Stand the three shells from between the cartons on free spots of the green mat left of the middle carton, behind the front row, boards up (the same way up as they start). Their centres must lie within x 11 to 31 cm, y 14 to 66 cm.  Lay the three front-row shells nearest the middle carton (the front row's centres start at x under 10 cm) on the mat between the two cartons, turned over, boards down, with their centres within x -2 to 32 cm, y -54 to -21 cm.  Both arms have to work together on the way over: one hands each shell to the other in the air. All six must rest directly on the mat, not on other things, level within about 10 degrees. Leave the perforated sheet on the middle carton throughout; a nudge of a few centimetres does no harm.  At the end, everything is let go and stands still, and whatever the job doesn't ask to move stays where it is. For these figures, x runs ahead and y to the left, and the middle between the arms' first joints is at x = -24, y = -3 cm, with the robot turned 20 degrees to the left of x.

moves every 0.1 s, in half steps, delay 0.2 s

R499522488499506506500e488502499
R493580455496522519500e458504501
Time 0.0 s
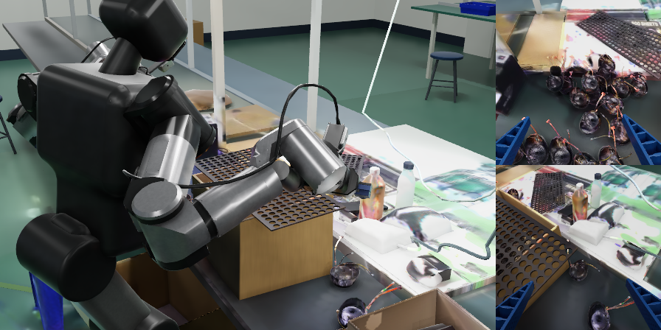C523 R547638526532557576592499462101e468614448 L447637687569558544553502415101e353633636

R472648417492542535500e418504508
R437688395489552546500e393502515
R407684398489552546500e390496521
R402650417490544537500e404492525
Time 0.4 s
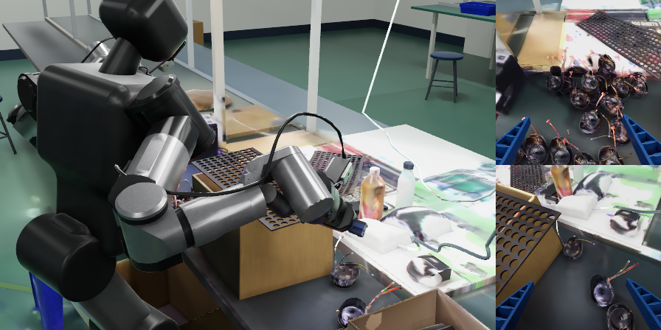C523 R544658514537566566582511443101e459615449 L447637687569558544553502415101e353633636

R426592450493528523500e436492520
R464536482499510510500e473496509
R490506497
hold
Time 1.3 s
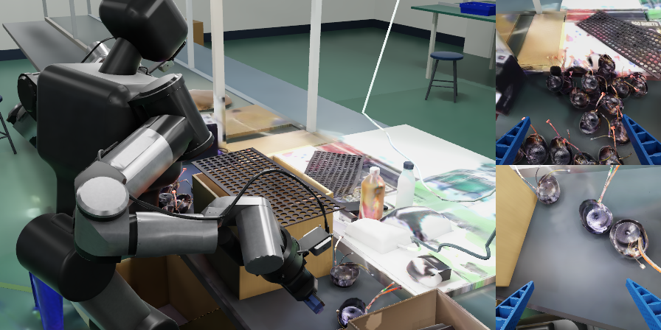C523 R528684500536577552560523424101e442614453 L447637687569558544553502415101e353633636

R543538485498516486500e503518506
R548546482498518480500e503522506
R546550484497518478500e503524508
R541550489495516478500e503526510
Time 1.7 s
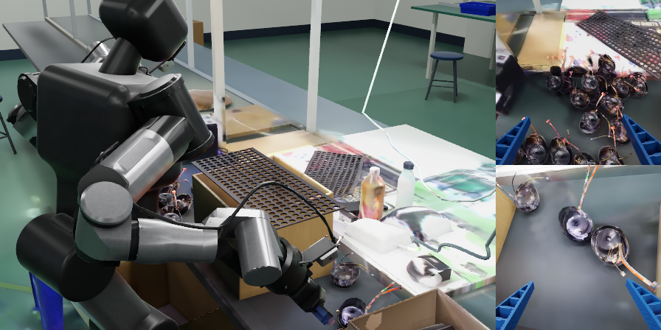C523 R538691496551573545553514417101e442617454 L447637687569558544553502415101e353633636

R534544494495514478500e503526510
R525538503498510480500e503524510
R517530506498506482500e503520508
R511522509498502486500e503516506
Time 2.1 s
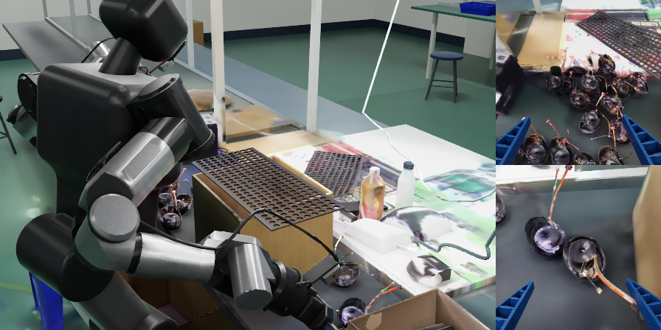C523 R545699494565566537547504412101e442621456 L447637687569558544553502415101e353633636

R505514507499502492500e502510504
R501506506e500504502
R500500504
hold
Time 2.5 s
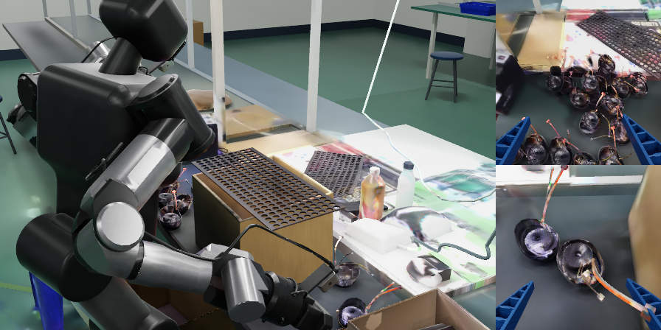C523 R547702495571561535545499410101e443624457 L447637687569558544553502415101e353633636

hold
hold
R505508505504504496482e495516511
R509516509505510489482e485538528
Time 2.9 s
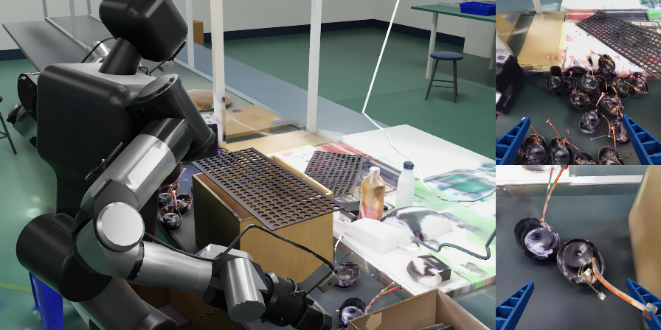C523 R547703495571561534544499410101e443625457 L447637687569558544553502415101e353633636

R511526511507514489490
R513524511507514489500
R515524510505512491500
R517522510503508494500
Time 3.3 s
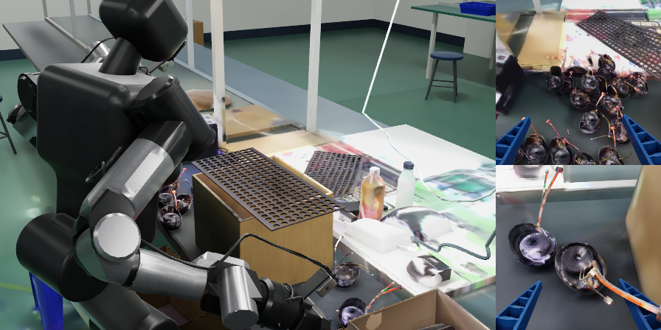C523 R549705496578555531538499408084e441631462 L447637687569558544553502415101e353633636

R522518512502504496500
R523518509
R517512506
R519510504
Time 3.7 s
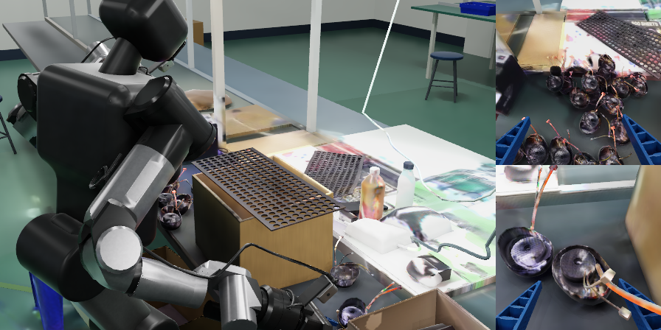C523 R553710499581551528533499406084e441638467 L447637687569558544553502415101e353633636

R521514506
R519512506
R510506501500502500460
R504502498500502500460
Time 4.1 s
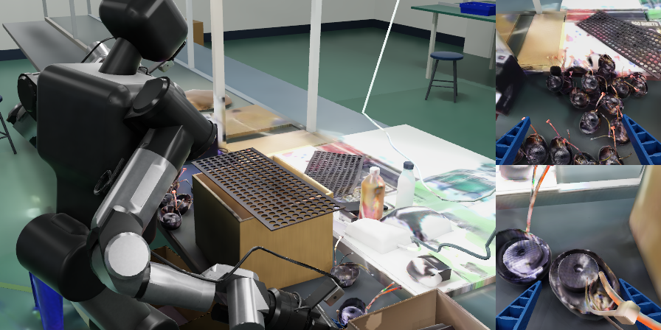C523 R557712500581551529533499406084e444641469 L447637687569558544553502415101e353633636

R500500498500500500460e503496494
R500500498500500500460e505494491
R500502498498500500460
R498502498500500500460
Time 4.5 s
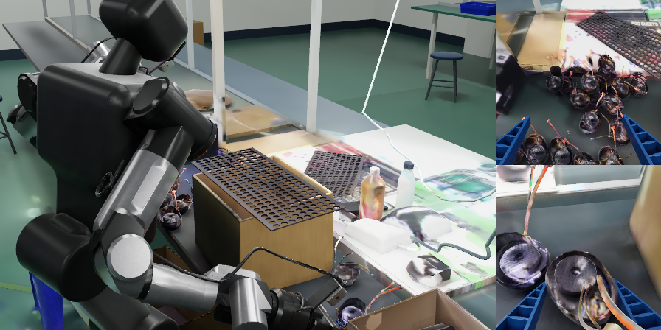C523 R557712500582550528533499406070e444642469 L447637687569558544553502415101e353633636

R498488498
R494478497
R494470497
R493470495
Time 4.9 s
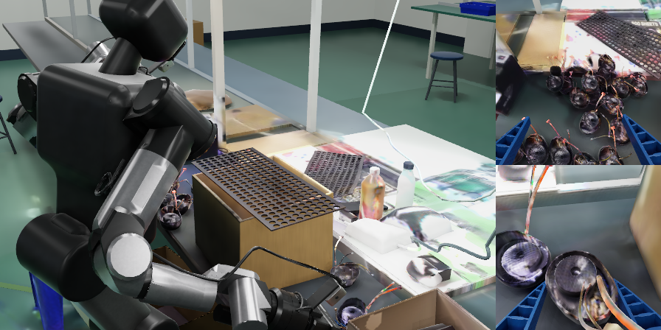C523 R557711500581551528533500406070e443641469 L447637687569558544553502415101e353633636

R493470495
R493470493
R493470493
R493470495
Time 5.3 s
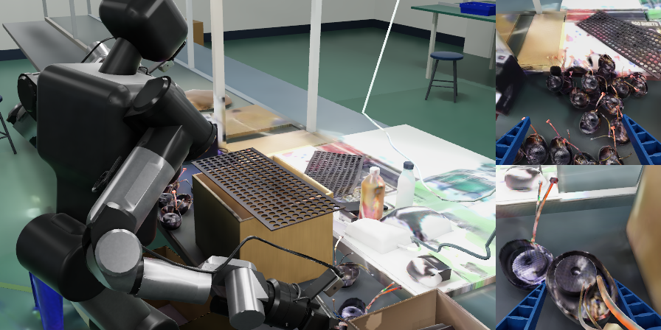C523 R555706500581551529533500406070e440640469 L447637687569558544553502415101e353633636

R498480496
R500492496e501490492
Re503492492
hold
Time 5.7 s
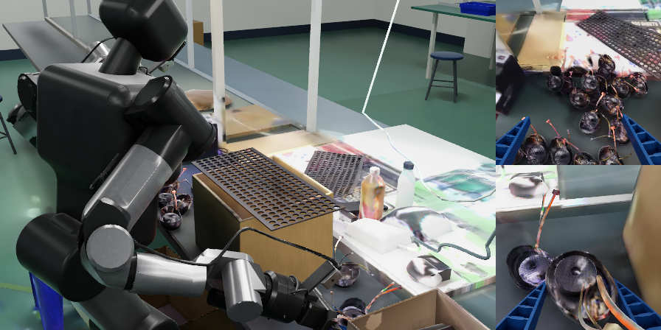C523 R554701498582550528532500405070e438638469 L447637687569558544553502415101e353633636

hold
hold
L505506493498506504500e500494504
L517524472495520513500e500478516
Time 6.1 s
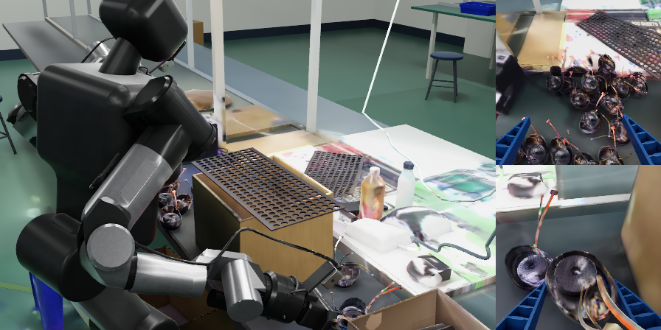C523 R554701498582550528533499405070e438637468 L447637687569558544553502415101e353633636

L524546449493534525500e499458528
L520562433490544533500e500442538
L504566431486548536500e500432538
L485562439484544536500e500428534
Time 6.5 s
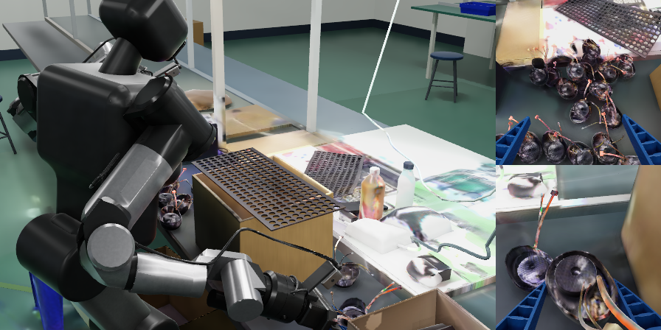C523 R554701499582550528533499406070e438637468 L450644680567568529536503407101e353627640

L470552453486534532500e501430528
L468536468487524526500e498444518
L476520483492514515500e499464510
L489506495499504506500e498486502
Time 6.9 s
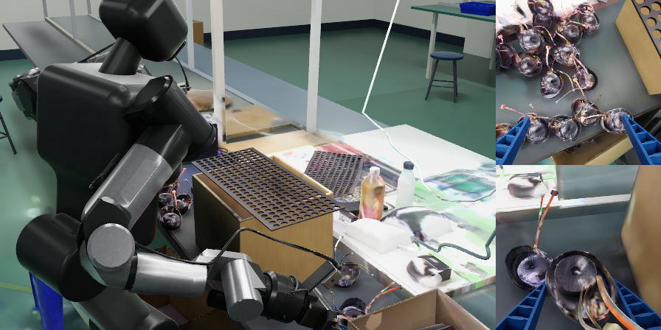C523 R554701499582550528533499405070e438637468 L446657667552585500506497400101e353614646

hold
hold
hold
hold
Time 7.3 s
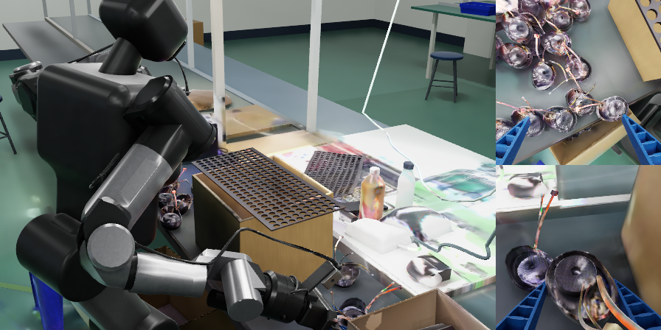C523 R554701499582550528533499405070e438637468 L445658666550587499504496400101e353611647

L517498490499506494500e506508503
L564492464498522482500e527530509
L624482423498542468500e560552517
L669462379499558454500e593564521
L690438335502570445500e621564520
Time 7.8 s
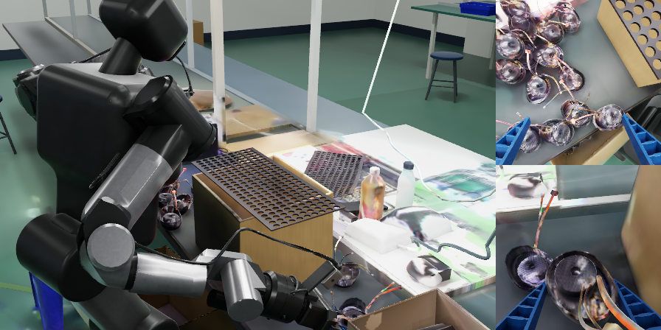C523 R554701499582550528533499405070e438637468 L454657661556582492492496400101e358614648

L686418301505576443500e643554515
L659406280510578444500e652534506
L618410287510570452500e643516497
L575426320508556463500e616504490
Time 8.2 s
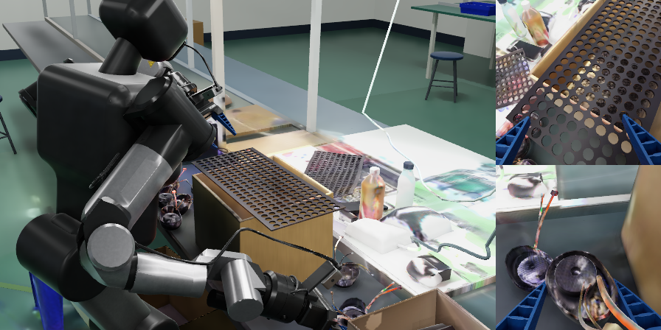C523 R554701499582550528533499405070e438637468 L494641621572555457440515421101e383626651

L540454382505536477500e571498492
L515482454503514492500e528498497
L503496492
hold
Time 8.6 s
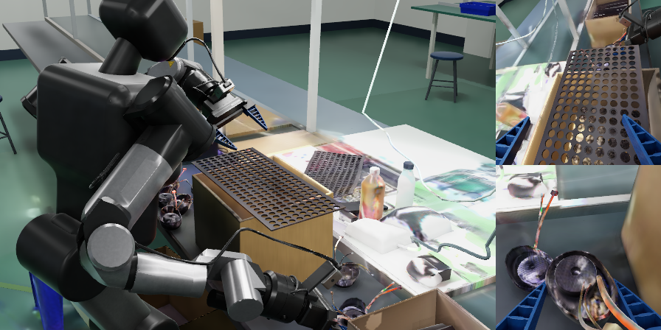C523 R554701499582550528533499405070e438637468 L504632596566545440426530440101e401627650

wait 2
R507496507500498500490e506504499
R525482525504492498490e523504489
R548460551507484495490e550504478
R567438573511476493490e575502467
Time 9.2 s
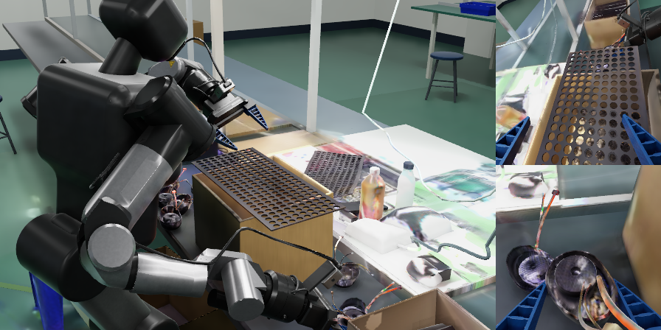C523 R555701500581550529534500406070e440637467 L504631595566545440425531441101e402627650

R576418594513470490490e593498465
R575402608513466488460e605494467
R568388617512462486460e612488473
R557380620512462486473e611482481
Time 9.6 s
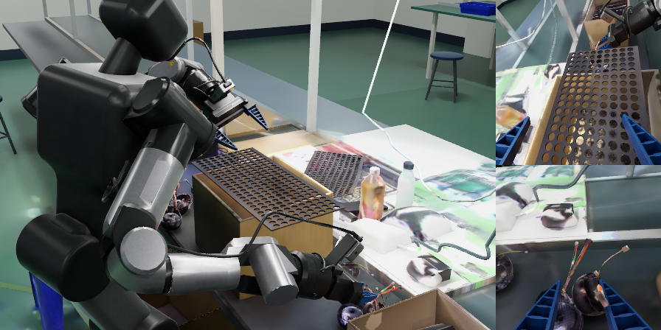C523 R569685519575542550553506415027e456637461 L504631595566545440425531441101e402627650

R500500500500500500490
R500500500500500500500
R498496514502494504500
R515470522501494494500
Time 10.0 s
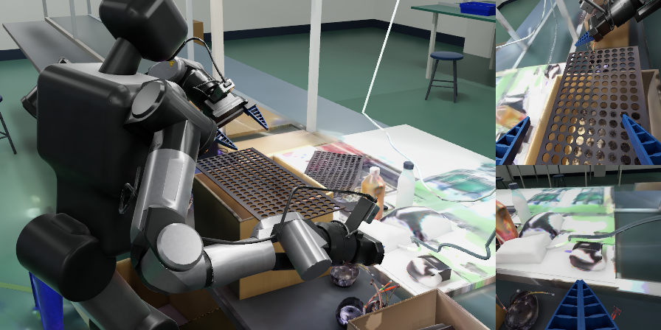C523 R573677528570539560562508422000e468635458 L504631595566545440425531441101e402627650

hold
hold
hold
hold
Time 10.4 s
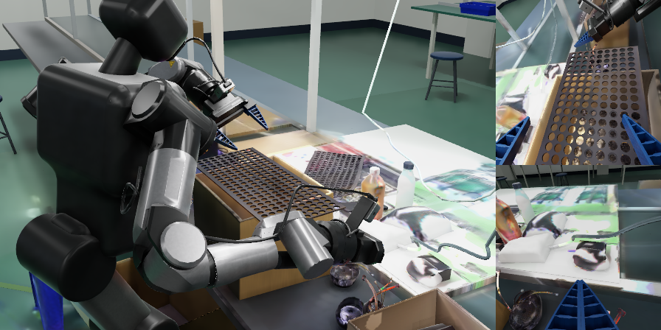C523 R575673531570536562564507424000e468635458 L504631595566545440425531441101e402627650

R498506496503506508540
R497512490504512516540
R496514484502516520540
R498514482503520522540
R499506490501512512540
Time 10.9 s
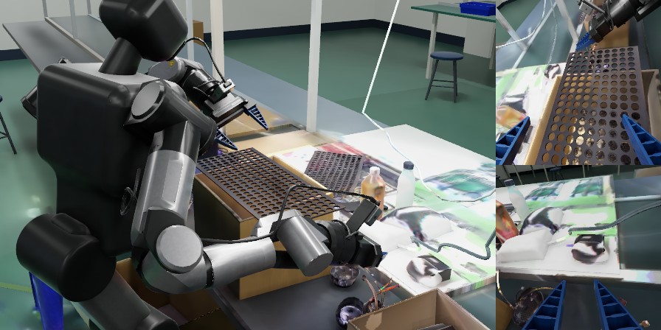C523 R574676529570542558559513420037e467637460 L504631595566545440425531441101e402627650

R499506492504512514540
R496516482503518522526
R499508488502514514512
R499508490502514514500
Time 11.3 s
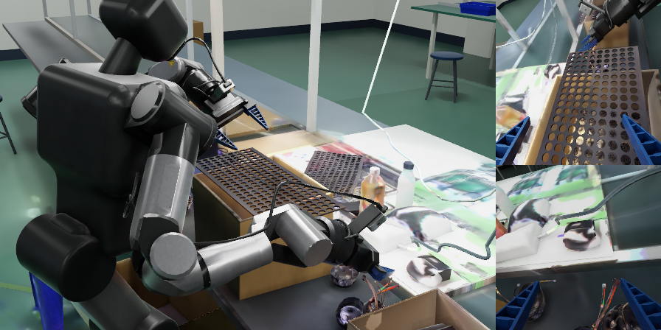C523 R573679526569551551547522414093e466642464 L504631595566545440425531441101e402627650

R496518484503520522500
R499510488504514516500
R499508490504514516500
R496518482503518522500
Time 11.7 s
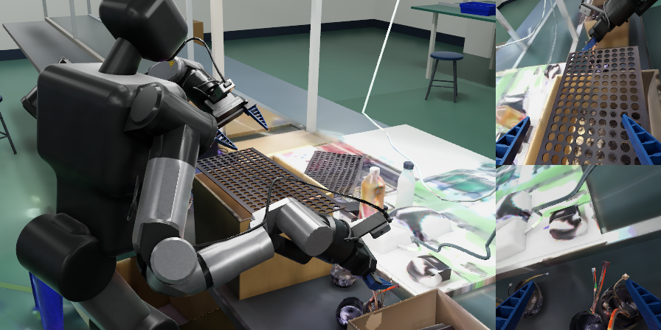C523 R572682524568559544533529410100e466645467 L504631595566545440425531441101e402627650

R501510488502512514500
R501510488502514516500
R498516482503518522500
R501510488502514514500
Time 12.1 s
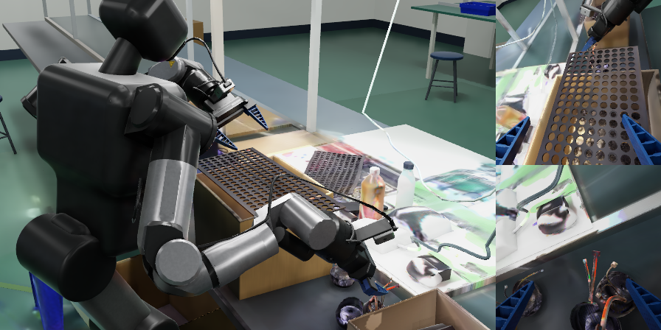C523 R571686521563568537517535408100e469646468 L504631595566545440425531441101e402627650

R501510488502512514500
R496514486502514518500
R500512486502514516500
R501506492501510510500
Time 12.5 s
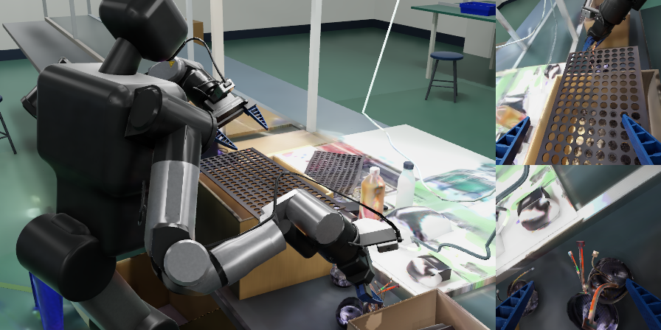C523 R570688519558575533504538407100e472647469 L504631595566545440425531441101e402627650

R501506490501508508500
R501508488499510510500
R499510488499512512500e522484485
R501508492501510512500e520482484
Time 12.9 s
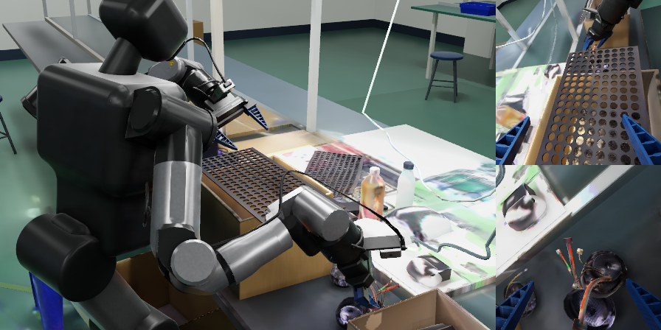C523 R569690517553579529494538408100e476647469 L504631595566545440425531441101e402627650

R497510490501506510500
R497508492501506508500
R497506494501506508500
R499506494501506508500
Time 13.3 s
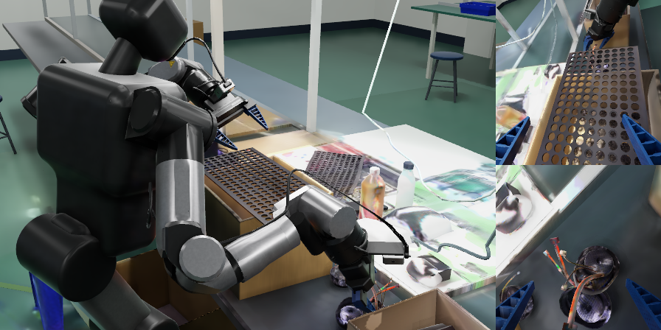C523 R569692515549583527485538409100e479645468 L504631595566545440425531441101e402627650

R501506494501506508500
R501504494501506506500e513490492
R501504494501506506500e511488491
R497508494501504506500
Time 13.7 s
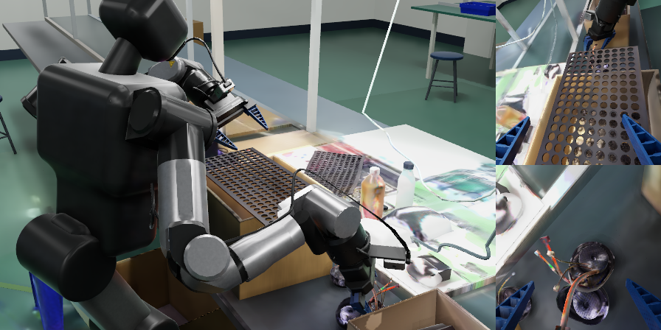C523 R569693514546585525479538410100e481644468 L504631595566545440425531441101e402627650

R497506494501504506500
R498506496501506506500
R500504496501506506500
R499506494501504506500
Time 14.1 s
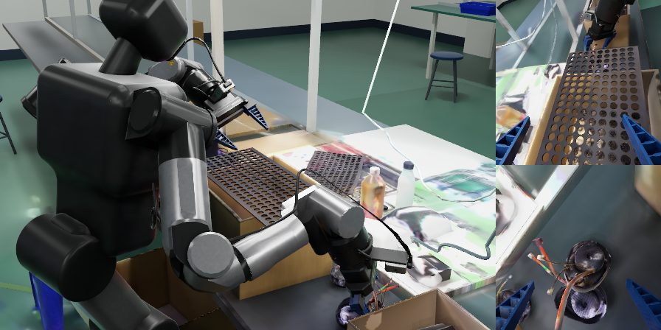C523 R568694513543587524474538411100e482643467 L504631595566545440425531441101e402627650

R499506494501504508500
R499506494501506508500
R502502496500504504500
hold
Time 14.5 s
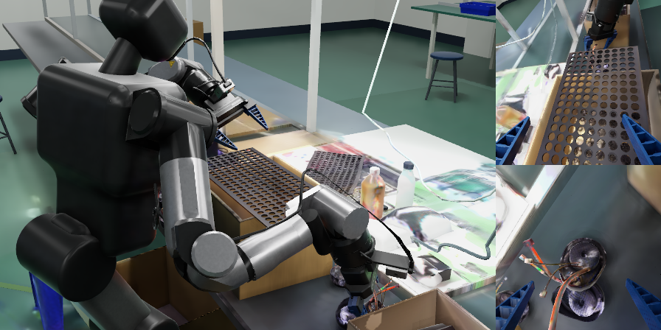C523 R568696512539589523468537413100e484643468 L504631595566545440425531441101e402627650

hold
hold
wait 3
R502510504494504499484
R505522505488508497484
